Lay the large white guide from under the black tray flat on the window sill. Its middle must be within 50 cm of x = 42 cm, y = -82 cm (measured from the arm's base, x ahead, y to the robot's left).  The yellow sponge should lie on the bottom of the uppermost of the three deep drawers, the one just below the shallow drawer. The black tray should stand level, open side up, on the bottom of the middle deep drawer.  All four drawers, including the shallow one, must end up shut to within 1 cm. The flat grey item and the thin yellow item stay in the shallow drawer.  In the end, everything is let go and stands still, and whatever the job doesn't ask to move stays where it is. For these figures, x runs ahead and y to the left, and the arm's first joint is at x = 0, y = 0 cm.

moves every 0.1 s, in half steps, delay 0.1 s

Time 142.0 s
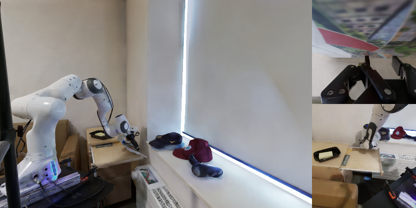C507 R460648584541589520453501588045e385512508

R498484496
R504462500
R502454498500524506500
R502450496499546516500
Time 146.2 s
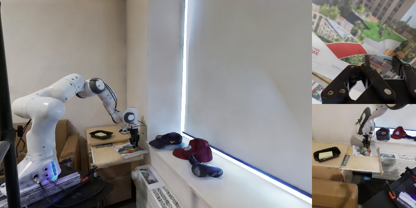C507 R456643579511599490538505592045e390510506

hold
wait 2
R497480520503474488500
R492460538505446478500
R494460570502426468500
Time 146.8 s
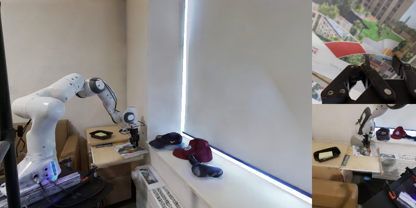C507 R456642581514599493533503594045e390510506

R497466590502418464500
R506480608500416464500
R518494613502416464500
R532508616502420464500
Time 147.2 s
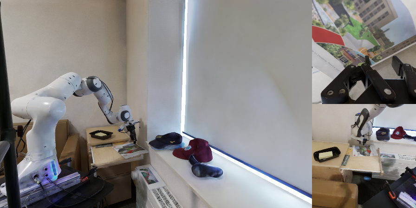C507 R454635594530595504494497600045e384508508

R543518622502424464500
R550534599500444472500
R554544577501464480500
R547540552501480488500
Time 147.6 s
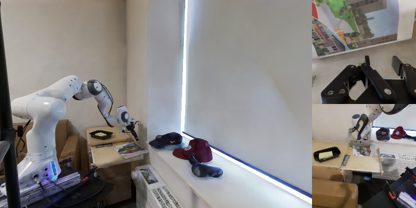C507 R456635607539591517462499592045e384514509

R540530538501488490500
R530530528502492492500
R521530525500494494500
R517536523500494496500
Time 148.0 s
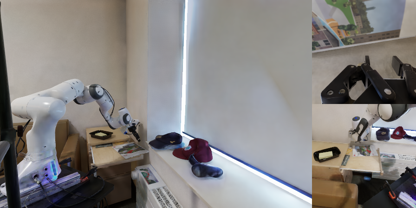C507 R460639611541589519457500590045e386522510

R517540519500496496500
R519544517
R517546515
R517546515
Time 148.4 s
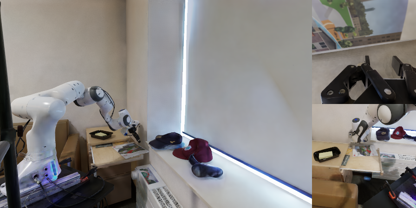C507 R460642611541589519457500590045e387525510

R515544515
R515536515
R513526517
R513520515
